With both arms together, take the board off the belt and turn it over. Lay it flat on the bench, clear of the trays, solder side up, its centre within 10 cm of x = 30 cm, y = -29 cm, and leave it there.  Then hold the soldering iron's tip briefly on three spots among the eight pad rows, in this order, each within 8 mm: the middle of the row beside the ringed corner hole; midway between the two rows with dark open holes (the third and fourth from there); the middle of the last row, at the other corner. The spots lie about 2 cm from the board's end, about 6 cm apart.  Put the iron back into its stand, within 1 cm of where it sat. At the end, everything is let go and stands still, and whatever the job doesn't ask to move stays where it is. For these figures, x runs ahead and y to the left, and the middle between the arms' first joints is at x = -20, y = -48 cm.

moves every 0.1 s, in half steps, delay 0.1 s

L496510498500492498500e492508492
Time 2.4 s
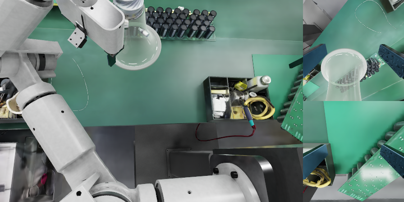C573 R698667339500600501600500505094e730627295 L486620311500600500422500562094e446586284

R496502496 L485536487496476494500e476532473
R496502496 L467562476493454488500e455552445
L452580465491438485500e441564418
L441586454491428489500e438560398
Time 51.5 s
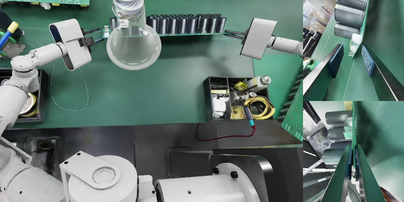C573 R621681383424544547502575433004e726609307 L478678363558546568532564430032e432620243

R498492500494504508497 L500508502504504506500
R500494498494506506497e502492502 L498508502504504506500
R498494500494504506497 L498506500
R498494502496502504497 L500506500
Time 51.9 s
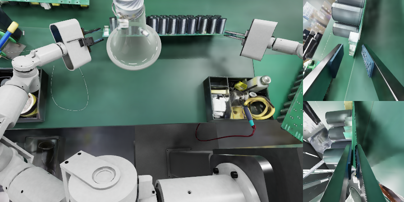C573 R621681382423544547500573432005e726608307 L478678364557546568530566431032e433621244

R500494502496504506497e500492504 L500508502502502506500
R498492502496504506497 L498508502504502508500
R498492502492506508497 L498506502504502506500
R498494502494504506497 L500508500504502506500
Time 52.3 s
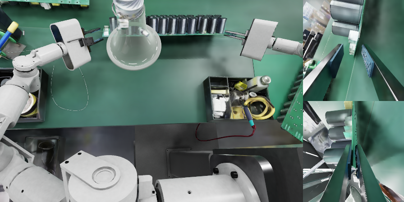C573 R621680382423543547499573431005e726608307 L478679364557546568528567431032e433621244

R500494502496504504496 L500508500
R500496502496504504496 L498506498
R498496504496502504496e502508496 L500506496
R498496504 L500506498
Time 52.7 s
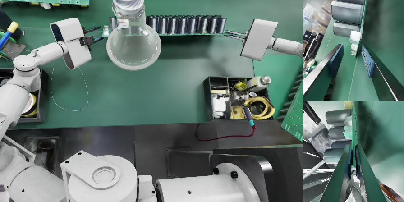C573 R621680382423543547498572431005e726608307 L478679365556546569528568432032e433621244

R500496502 L498506498
R500494502 L498504498
R498494504
R498496504
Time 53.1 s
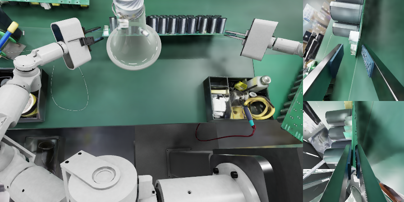C573 R621680382423543547498572431005e727608306 L478679365556546569526569433032e433621244

R500496502
R500496502 L506508500500500498494
R500496504 L510516503498500498494
R498496504 L512518503
R498496502 L506510502
R500496502 L506506504
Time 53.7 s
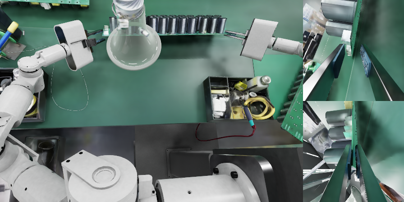C573 R621680382423543547498572430005e727608306 L480682365557546568526568432028e435623245

R500496502 L508508506
L510510507
R500496502 L510508507
R500496504 L506506506
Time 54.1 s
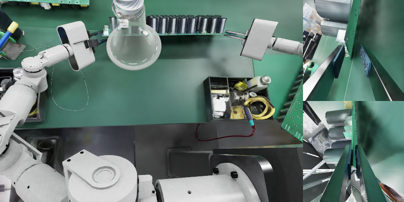C573 R621680382423543547498572431005e727608306 L482684366557547568526568432028e436624246

R500498502 L504504506500500500495
R498498502 L506504506500500500495
R498496502 L506504506
R500496502 L504502506
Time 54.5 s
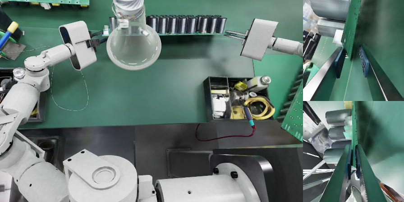C573 R621680382423543547498572430005e727608306 L483685367557547568527568432024e437625248

L504502504
R500498502 L504502504
R500498502 L504502504
R500496502 L502502504
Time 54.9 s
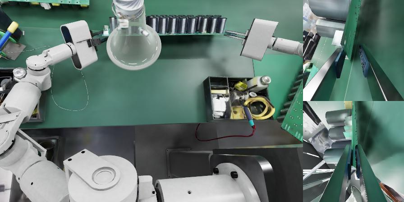C573 R621680382423543547498572430005e727608306 L484686368557546568527568432024e438626249

R500496504 L502502504
R498496502 L504502504
R498496502 L502502502500500500495
R500498504 L502504502500500500495
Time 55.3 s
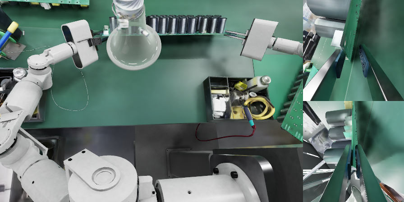C573 R621680382423543547498572430005e727608306 L484686369556547568527568432022e438626250

L502504502
L504502502
L504502504
L502502504
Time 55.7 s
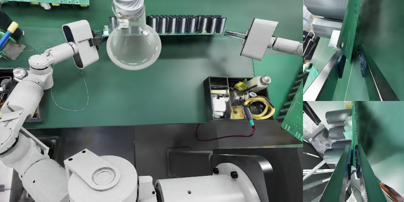C573 R621680382423543547498572430005e727609306 L484687370556547568527568432020e439626250

L500502500500500500495
L500500500500500500495
R500496502 L500500500500500500494
L500500500500500500495
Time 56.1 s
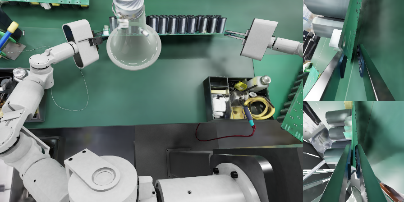C573 R621680382423543547498572430005e727609306 L484687370556546568527568432015e439627251

hold
hold
hold
L500498500
L500498500500500500495
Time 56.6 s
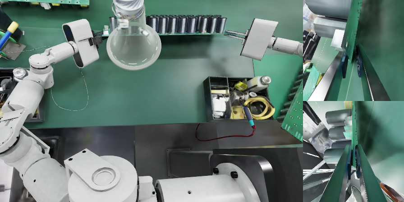C573 R621680382423543547498572430005e727609306 L484687370556546569527568432013e439626251

L500500500500500500495
hold
hold
L500498500500500500494
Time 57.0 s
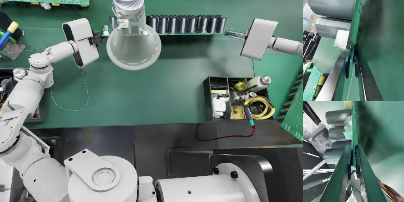C573 R621680382423543547498572430005e727609306 L484686371556546569527569432007e439626251

L502498500500500500494
L500500500500500498495
hold
hold
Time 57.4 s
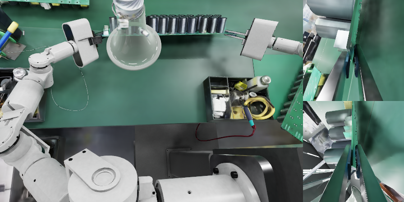C573 R621680382423543547498572431005e727608306 L484686371556546569525569433006e439626251

hold
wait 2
R500496502496502502496 L502496500496500500495
R500494502494502502496 L502494502494500498495
R500492504492500502496 L500492504494500498495
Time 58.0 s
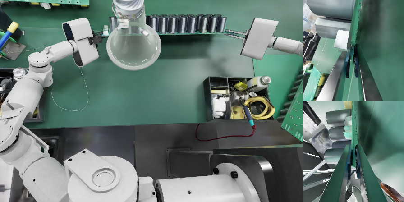C573 R621679383423543547497571430006e726607307 L484686371556547568526568432006e439626252

R500492506492500500496 L500490504494500498495
R500492506492502500496 L500490504494500496495
R500490506492502500496 L502488504492500496495
R502492506492502500496 L502486504492500496495
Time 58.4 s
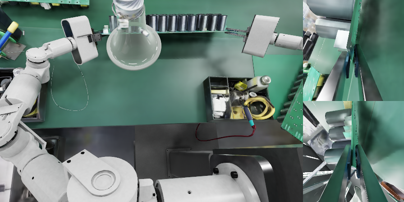C573 R620677383423546545497567426006e725603309 L484685372557549566526565429006e439623254

R502492506492500500496 L502486504494500496495
R502490506492500502495 L504486504492500496495
R502490506492502502495 L502486504492500496495
R502492504492502500495 L502486504494500496495
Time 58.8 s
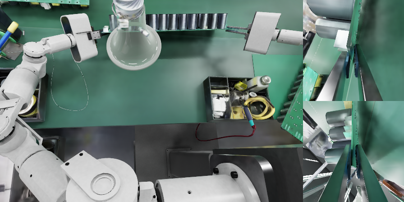C573 R620676384423548542497563422006e724600310 L484684372559552562527560425006e438621257

R502490506492500500495 L502484504494500496495
R502490506494500500495 L502482506494500496495
R502490504494500500495 L504482506494500496495
R502490502494502500495 L502480502494500496496
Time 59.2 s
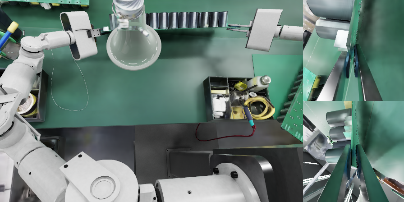C573 R621674385424551540497558419007e723597311 L485683371560554559527555421006e438618259

R502492498494502500495 L500480500496498496496
R504492498494500500495 L500480498496498494496
R504490496494502502495 L502480498494498494495
R502492494492502502495 L502482496494498494495
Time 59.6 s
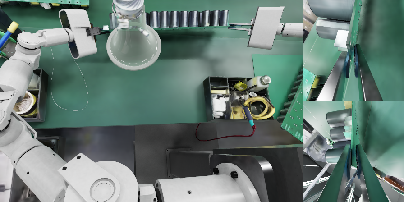C573 R621672385424553538496554416007e723594312 L485680370561555557528552419006e437616259

R502492496492502502495 L502482494494496494495
R500492494490502501495 L502482492492496494495
R502492494490504501494 L500482492490498491495
R500492492488504501494 L501484490490498491495
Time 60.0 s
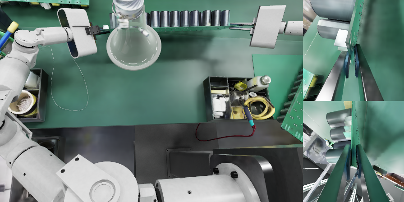C573 R621670383424555535494548413007e723590313 L485678368563556554531546417007e435614259

R501490490486504501494 L501484486488496491494
R501488490482504501494 L499484482487494489494
R499490488480504501494 L499482482485494487494
R499490488478506501493 L499482480483494487494
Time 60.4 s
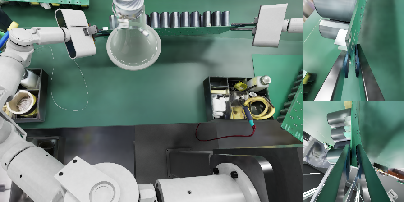C573 R621668380425558531492538408008e722585313 L485676364565557550536535413008e434612258

R499490486478506501493 L499482478481494487493
R501492490484506501493 L499486486486496491493
R499494490482506501492 L501486486486494491492
R499494488478508501492 L501484480483492487492
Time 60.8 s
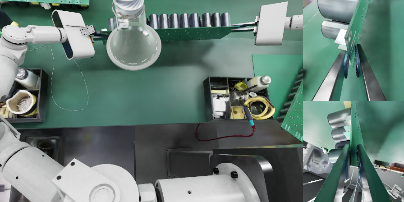C573 R620666377426562525488524404010e720581314 L485674359567559545541521411009e432609257

R498496492482506501491 L499488486487494489492
R498496492482506501491 L499488486486494491491
R497496486476508499491 L499486480481490489491
R499498490480506499490 L499490484485492489491
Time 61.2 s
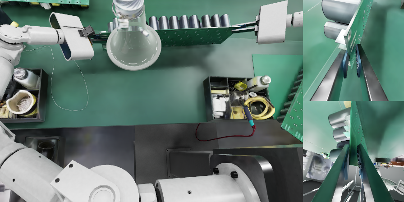C573 R620665375427565519484510402011e718578315 L485673354569560541546507412011e431607256

R499498490480506499490 L499490486487492489490
R497500486474508498490 L499488480481490489490
R497500488480506499490 L499492484485492491490
R497502488480508499490 L499492486486492491490
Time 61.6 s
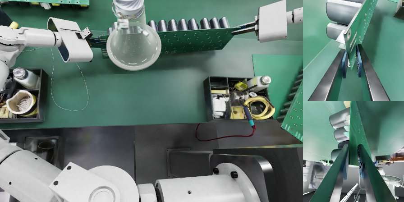C573 R619664372429569512480496402013e714577316 L484673350571560537551492414012e430605255

R497504488474510498490 L499492480481490489490
R499504488480506497490 L499494486485492491490
R499504488482506497490 L499494490488490491490
R497506488478508497490 L499496486485490491490
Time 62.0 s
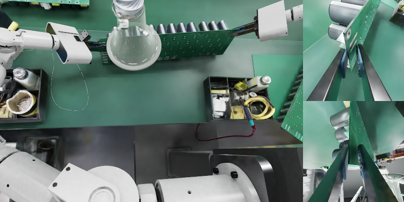C573 R618664370430572505475483405014e710576316 L484673345572561534555480419013e429604253

R497508488478508497490 L499496484484490493490
R498504492488506499490 L498494494492494496490
R498504492492506500490 L498494494494496496490
R499504490488506497490 L501496490492494496490
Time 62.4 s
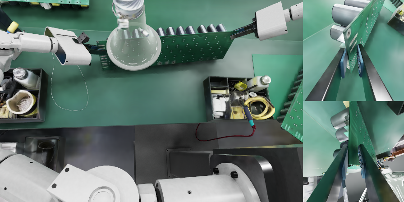C573 R618666368432573500472474408015e706577317 L484673342573561532558471424014e428604251

R501504490488506497490 L501496490492492496490
R501504490490506497490 L500496492494494496490
R500504492492504500490 L500494494496494496490
R500502492492504500490 L500494494496494498490
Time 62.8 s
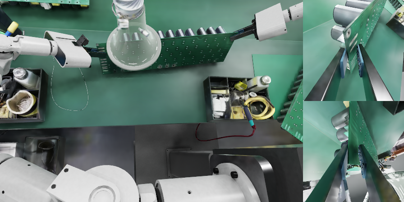C573 R618666366433574498469470410016e705576317 L484674339573561531560466427015e427603249

R500502492492504498490 L498496496494496498490
R500502492494504498490 L500496496496496498490
R500504494494504500490 L500494496496496498490
R500504494494504500490 L500494496
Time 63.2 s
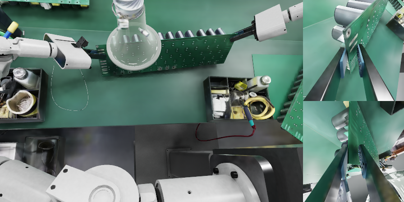C573 R617666364434575497467467411016e705576317 L483674338572562531561464430016e426602248

R500502494494504500490 L502494498498496498490
R500502496494504500490 L500496498
R500502494494504500490 L500496500496498498490
R500502494494504500490 L500494500
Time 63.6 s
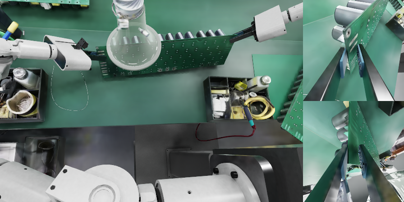C573 R617667363434575496467466412017e705576317 L483674336572562531562463431016e426602247

R500502496496504498490 L502494500
R502500498496504498490 L502494500498496498490
R502500496496504500490 L500494500
R502502496494504500490 L500494498496496500490
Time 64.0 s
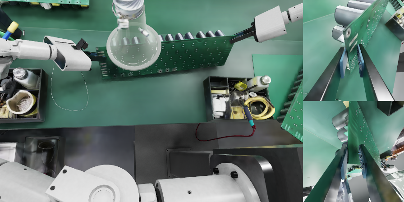C573 R617667363435576495465465413017e705576317 L483674335572563530562462431016e425602247

R500502496494504500490 L502494498
R500500496 L500494500
R500500496 L500494500498498498490
R500500494494504498490 L502494500
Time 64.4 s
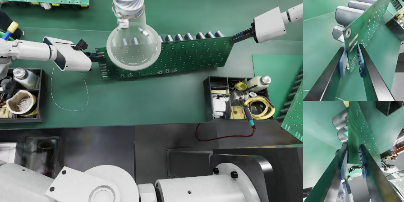C573 R617667362435576495465464414017e705575317 L483674334571563530563461433016e425601246

R500500494494504498490 L500496498496496498490
R502502498 L500494500
L502494504
L502494504
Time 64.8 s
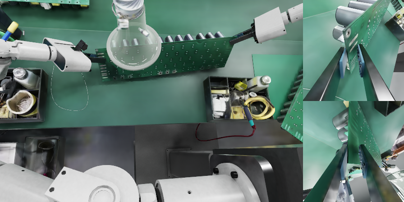C573 R617667361435576494464463415018e704575317 L483674334571564529563459434016e425601245

L502494504
L502494504
L500496502
hold
hold
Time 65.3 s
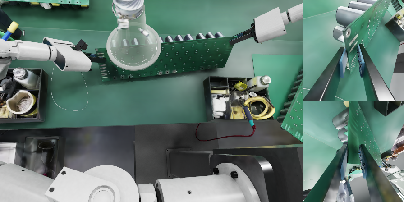C573 R617667361435576494463462415018e704575317 L483674334571564530564459434016e425601245

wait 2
R500502500 L502502500
R500506500 L502506500
R500508500 L500510500
R500510500 L500510500
R500512500 L500512500
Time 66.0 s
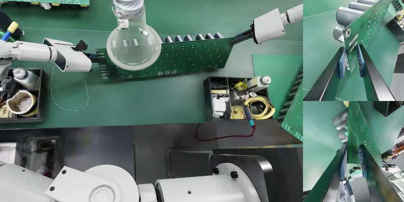C573 R617668361435576494463462415018e704576317 L483675334571563530564459435016e425601246

R500512500 L502512500
R500508500 L502510498
R500506500 L500508498
R500506498 L500508498
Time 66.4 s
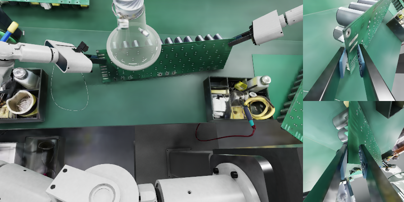C573 R618671361435576494463462416018e704577317 L484677334571563530564459435017e425602246

R500506498500498500490 L500508500
R500508500 L500508498
R502508498 L500510496500502502490
R502508498 L498510496
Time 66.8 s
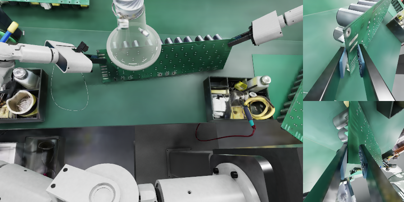C573 R618672362435576494462461416018e704579317 L484677334572562531564458435016e425603246

R502508498 L498512496
R502508496 L498514494
R502508498500496500490 L498514494498502502490
R502508500 L498512496
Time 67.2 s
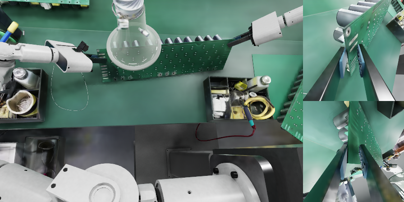C573 R618672362435576494462460417018e704579317 L484677335572562531564458435016e426603246

R502508498500498500490 L498512496
R502504502500500502490 L496510498500500500490
R500504504502502504490 L496508500498498498490
R500504504 L498508500
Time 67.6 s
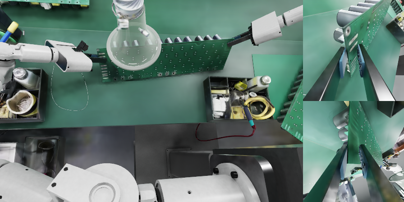C573 R618673363434575494461459417018e703581317 L484677336573561531564457436017e426603247

R502502504500500502490 L498506500500500500490
R502502502500502504490 L498506500500498498490
R500502502 L498508500
R500502504500500504490 L498508500498500500490
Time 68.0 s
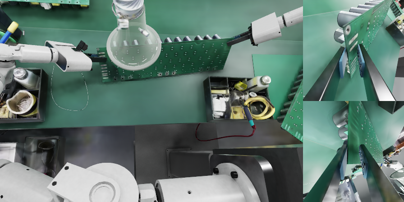C573 R618673363432573495460457419018e705582317 L484678336573560532564455438017e426604247

R502504504500502504490 L498506498498498498490
R500504502 L498506500
R500502504500502502490 L498506500498498498490
R502502504500504504490 L498506500
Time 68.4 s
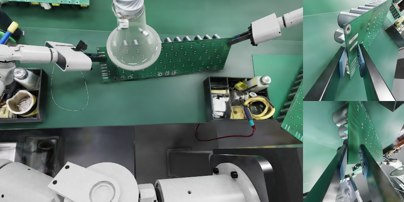C573 R618673364430571496460456420018e705583317 L483678337574559533564453439017e427605247

R500502504 L498506500500498500490
L498506500
R502504502500502502490 L498508500500500500490
R502504504498502504490 L498506500498498498490
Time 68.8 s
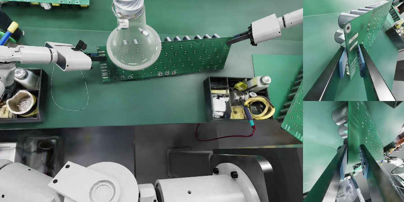C573 R617673365428570497459454421018e706584317 L483678337575557534564452441017e427605247

L498506500
L498506496
L498506496
L498508496
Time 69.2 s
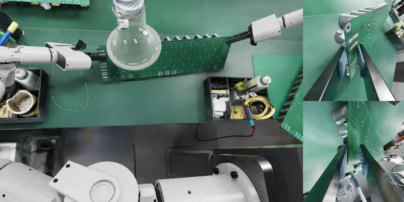C573 R617673365427568497458453422018e706585317 L483678338575557535564450442017e427606247

L498508496
L500504498
hold
R500502502500502500490 L498502502500500500490
R502502506500504502490 L500502504498496498490
R502504508498508506490 L500500508498494496490
R499504512498510508490 L497500510496492494490
R499504514497510510490 L499502512494490492490
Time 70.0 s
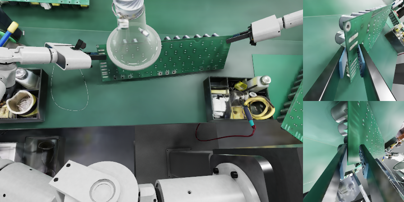C573 R617673367425566500456451425019e708586317 L483678339575555536565449444017e427606247

R499504514495512510490 L501502514494488492490
R499506516495514512490 L503502516494488492490
R499508518495514512490 L501502518493486490490
R499508518495514512490 L501504518493484490490
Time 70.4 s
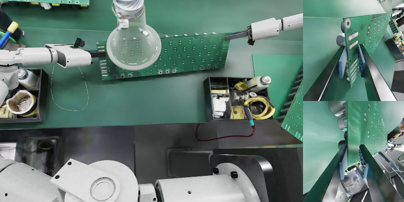C573 R616674371420560506453444432019e710591316 L482678343575552541566442452018e428608247

R499508516495514512490 L501504518494486492490
R499510516495516512490 L499504518494486492490
R499512516497516510490 L499504518495486490490
R499512514497514510490 L499506516495488490490
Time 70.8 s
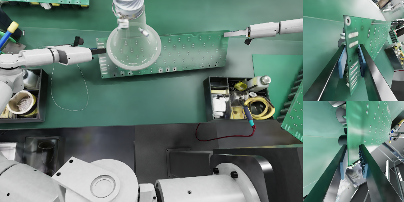C573 R616675375417553515449437441017e712596314 L482679347573549547567436463018e429610247

R499512514495514510490 L499506514494488492490
R499512514496514508490 L499506516494490494490
R499512516496512506490 L499508516492490494490
R499514514496512506490 L501506516492490494490
